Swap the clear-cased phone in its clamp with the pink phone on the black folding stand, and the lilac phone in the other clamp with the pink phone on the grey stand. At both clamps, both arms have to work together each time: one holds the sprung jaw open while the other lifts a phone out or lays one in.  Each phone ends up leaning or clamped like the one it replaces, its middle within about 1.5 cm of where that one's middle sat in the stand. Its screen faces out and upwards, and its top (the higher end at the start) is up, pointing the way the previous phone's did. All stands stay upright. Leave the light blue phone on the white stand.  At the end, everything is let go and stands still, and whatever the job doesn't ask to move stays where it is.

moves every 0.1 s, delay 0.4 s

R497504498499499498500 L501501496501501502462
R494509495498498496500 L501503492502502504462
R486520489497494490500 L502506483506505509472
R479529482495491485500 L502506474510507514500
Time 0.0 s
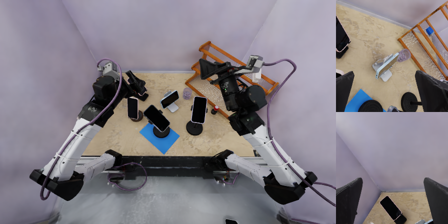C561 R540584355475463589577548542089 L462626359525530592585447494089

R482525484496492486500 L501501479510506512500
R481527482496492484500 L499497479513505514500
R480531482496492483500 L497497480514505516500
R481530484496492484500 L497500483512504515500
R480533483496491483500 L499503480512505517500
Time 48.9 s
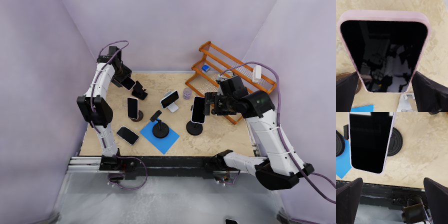C561 R557642331490583554600507507088 L426666399481588543559475577075

L476516483491510496490
L479524481489509496490
L484530479488508495490
L489538475486507494490
L492542473485506492490
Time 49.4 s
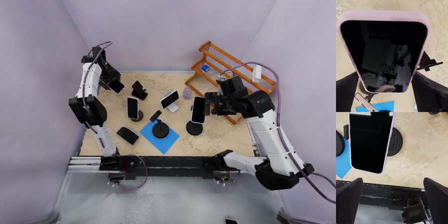C561 R557642331490583554600507507088 L411667392484593534564483575075

L494541473486505492490
L497540473487504491490
L500539472487503491490
L502539473487502490490
L503539476488501491490
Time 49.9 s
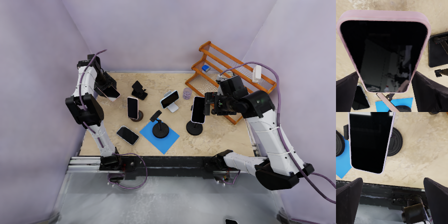C561 R557642331490583554600507507088 L405677383488597520566493574075

L503539479490500491490
L503536481491500492490
L503526488495500493490
L502522495498501494490
L503519498500501495490
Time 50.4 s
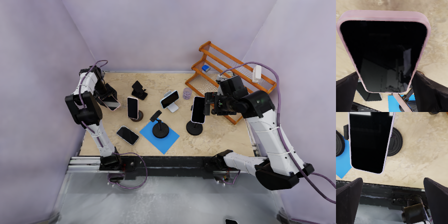C561 R557642331490583554600507507088 L404691371495600501567502575075

L503520499500501495490
L503519499499500495490
L503518499499500495490
L503515498499500495490
L503514498499500495490
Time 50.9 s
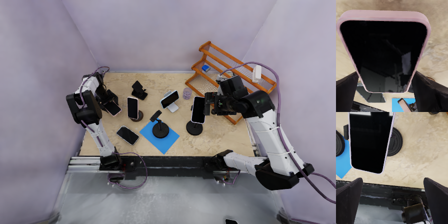C561 R557642331490583554600507507088 L404701367498600495566505575075

L503513498499500495490
L503514498499500495490
L503512497499500495490
L503510497499500495490
L503507498500500496490
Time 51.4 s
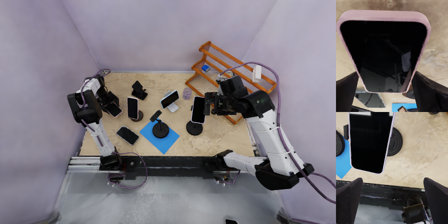C561 R557642331490583554600507507088 L404705367498600494566505575075

L503506498500500496490
L504505497499501495490
L503504497499501495490
L503503498499501496490
L502503498499500497490
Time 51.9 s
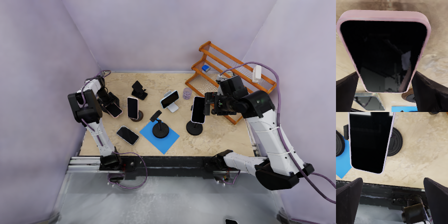C561 R557642331490583554600507507088 L404707367498600494566505575075

L502501498
L502500499
hold
hold
hold
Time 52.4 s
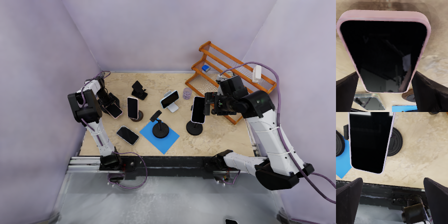C561 R557642331490583554600507507088 L405708367502600494567503575075

L500502499
L500505499
L500509500
L500513500
L499513502
L499510503
L498506504
L498503504
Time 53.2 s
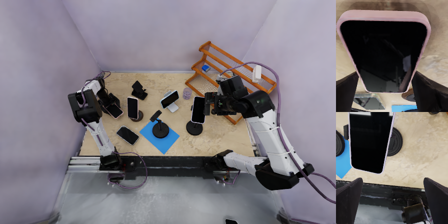C561 R557642331490583554600507507088 L405709366503600493567503575075

L499503504502500502514
L499503504502500502514
L499503503502500502514
L499502503
L499501502
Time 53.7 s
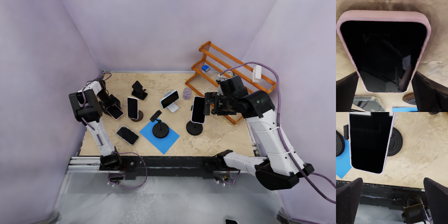C561 R557642331490583554600507507088 L405711366503600492567504574075

L499501502
L500501502
L500501502
hold
L499496502
L499491502
L498480502503500503500
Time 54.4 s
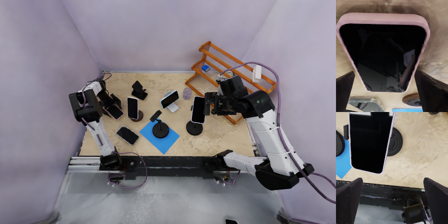C561 R557642331490583554600507507088 L405712366503600493567503575087

L498470502505500505500
L496461505511500511500
L494454507516500516500
L496453507519500519500
L496455507519500519500
L496463506518500519500
L494469506517499518500
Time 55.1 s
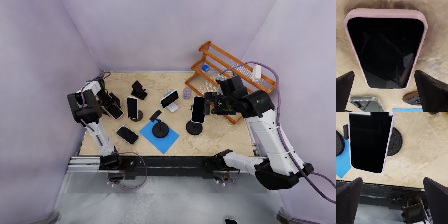C561 R557642331490583554600507507088 L404706366497600499567503574088

L494483506513499514500
L493491508510498510500
L493498509507498507500
L494500507505498505500
L496500506504498504500
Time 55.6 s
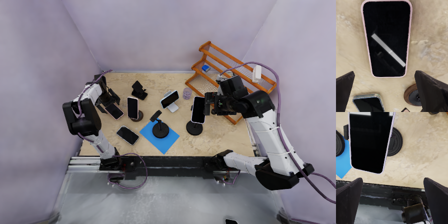C561 R557642331490583554600507507088 L405696366477596519569502573088

L497500506504499503500
L498500506503499503500
L498498506503499502500
L498496505502499502500
L499495504
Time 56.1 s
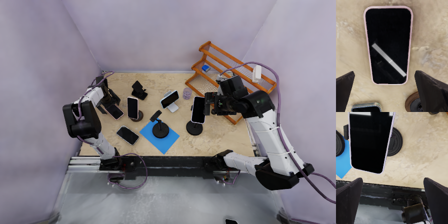C561 R557642331490583554600507507088 L404698367473594523568502573088

L499496503
L499496502
L499496502
L499496502
L499496502
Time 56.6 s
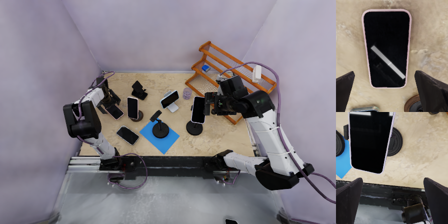C561 R557642331490583554600507507088 L404699367472593524568501574088

L499496502
L499496502
L500496502
L500497502
L500497502
L500497501
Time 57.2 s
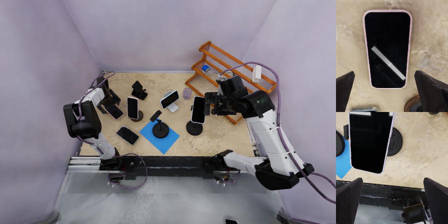C561 R557642331490583554600507507088 L403699367471593524567502574088

hold
hold
hold
hold
hold
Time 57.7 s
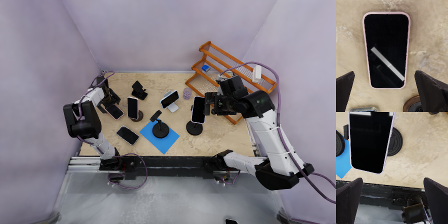C561 R557642331490583554600507507089 L403698368471592525567502574088

hold
L500505500
L501509500501500501500
L501516500
L501522500
L501525499501500501500
L500523498
L500522499
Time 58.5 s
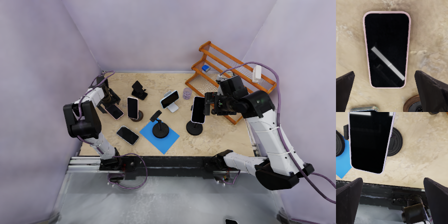C561 R557642331490583554600507507089 L403698368471592525567502574088

L500522499
L500523498
L500524497
L500523496
L500522496
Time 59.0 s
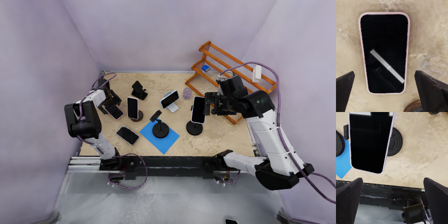C561 R557642331490583554600507507089 L404702369470591527567500574088

L500519496
L501517495
L501515495
L501515495
L501514494
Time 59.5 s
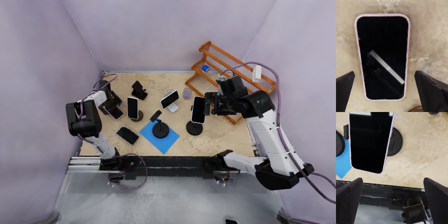C561 R557642331490583554600507507089 L404705369470591527567500574088

L500514494
L500513494
L500508497
L500503500
hold
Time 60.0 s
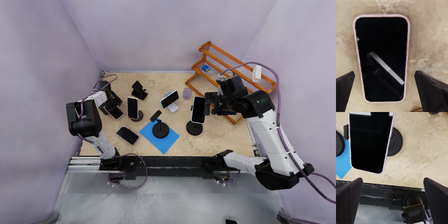C561 R557642331490583554600507507089 L404706369470591527567500574088

hold
hold
hold
hold
L500500500
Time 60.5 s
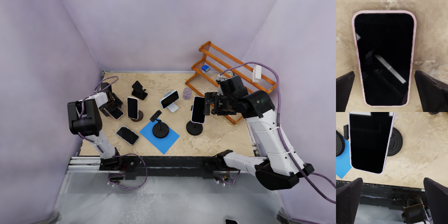C561 R557642331490583554600507507089 L404709368470592526567501574088

L500502500
L500501500500500500460
L500501500500500500460
L500502499500500500460
L500501500500500500460
L500501500500500500460
L500501500500500500460
hold
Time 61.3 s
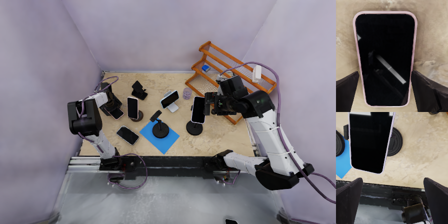C561 R557642331490583554600507507089 L404709368469592526567502574075

hold
L500498501
L499494503502500501490
L499484504
L498474505
L496461498502502500490
L493448490501504499490
L490436478501507498490
L490429467500510496490
L494432455499511496490
L502439446497511495490
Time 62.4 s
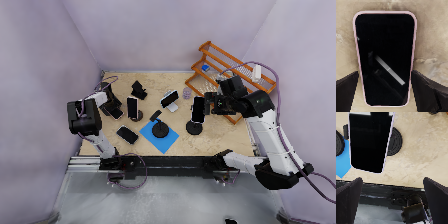C561 R557642331490583554600507507089 L404708366470592523567503574075

L514451446496510495490
L521462448495509495490
L523472449495507495490
L526479450494507495490
L529481452495506495490
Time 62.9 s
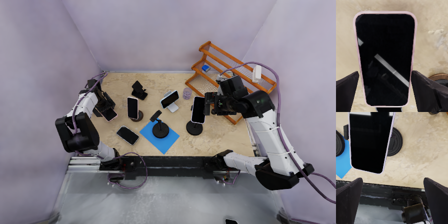C561 R557642331490583554600507507089 L402688354474593526572502569075

L531481455496506495490
L534482456497505495490
L535484456497503495490
L535485457497502495490
L536487458497501496490
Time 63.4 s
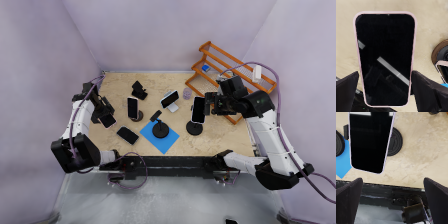C561 R557642331490583554600507507089 L409678337478595524577502564075

L536489458498499496490
L535490458498498497490
L534491458498496498490
L533492460497495498490
L531494462497494499490
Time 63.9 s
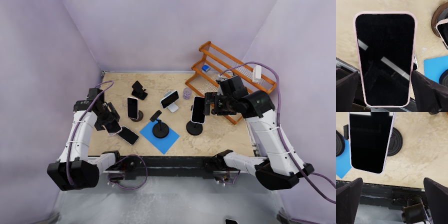C561 R557642331490583554600507507089 L423673324483595525581499558075

L530495462497494499490
L530495463498494499490
L530494464499494500490
L517495475499492500490
L516494477499492501490
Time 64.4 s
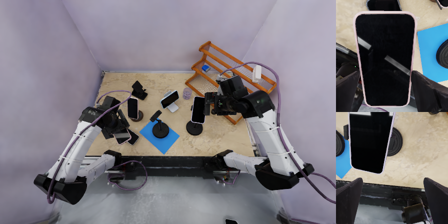C561 R557642331490583554600507507089 L437671313487596526584497555075

L518493479500492501490
L527492475500497502490
L521491481500497500490
L521490485501495500490
L522491485502496500490
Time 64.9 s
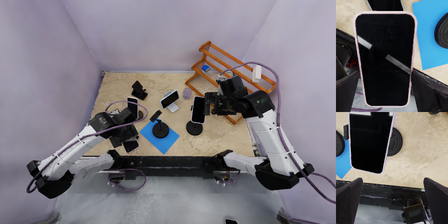C561 R557642331490583554600507507089 L450671302488596525585497553075

L529490479502500501490
L535491479502501501490
L536493482502500502490
L535494485502499502490
L537494488503500501490
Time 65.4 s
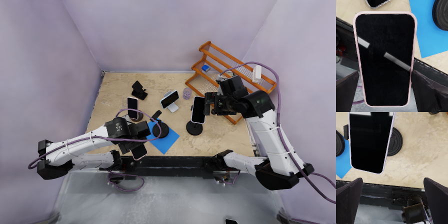C561 R557642331490583554600507507089 L461672295490596525588497548075

L540493491503501499490
L541494493504501499490
L542497496504502500490
L542498499504502500490
L542498501504502501490
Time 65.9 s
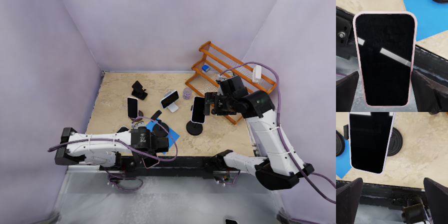C561 R557642331490583554600507507089 L477674286486596526590501543075

L542499505505502501490
L541500508505502501490
L540501510505502501490
L538502514505501502490
L538503518505501502490
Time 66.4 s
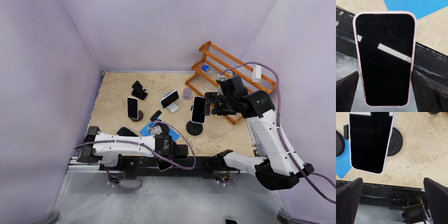C561 R557642331490583554600507507089 L497677284486595529592502540075

L535503520505500503490
L530508524505501503490
L525511529504500503490
L512506526503501503490
L505509526503501502490
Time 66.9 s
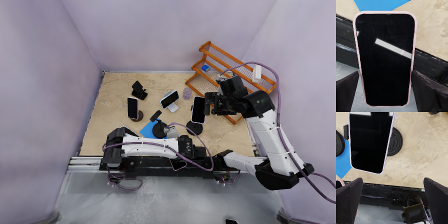C561 R557642331490583554600507507089 L514684286485593533592501539075

L501512526
L498516527502501501490
L494522528501501503490
L494515522501501503490
L495512520501502503490
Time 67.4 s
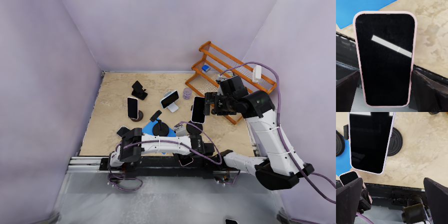C561 R557642331490583554600507507089 L522691292483592534591501540075

L496509518501502503490
L494507517501502503490
L492508517501502504490
L491506516501502504490
L492504514501502504490
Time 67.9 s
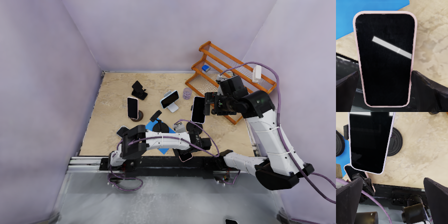C561 R557642331490583554600507507089 L523699299484593534591500541075

L492503514501501504490
L491503513501501504490
L490503513501501504490
L490503513501501505490
L491501511501502504490
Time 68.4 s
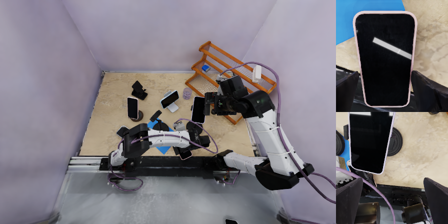C561 R557642331490583554600507507089 L523703302485593534591500541075

L491499510501502504490
L491496508501501504490
L491494508502501504490
L491494508502501504490
L491494508501501504490
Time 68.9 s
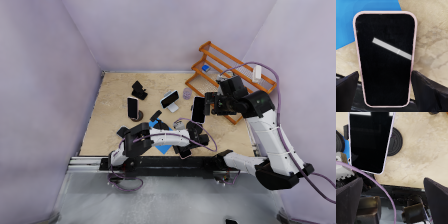C561 R557642331490583554600507507089 L523706304484593533591501541075

L491494507501501504490
L492494505501501504490
L494494502
L498495500
L502495499
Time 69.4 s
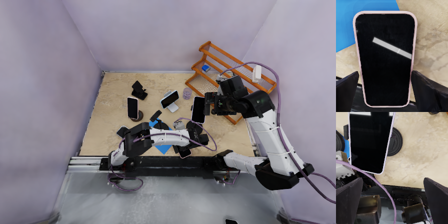C561 R557642331490583554600507507089 L522706305484593534591501540075

L504496499
L505497499
L503498499
L502499499
L502499499
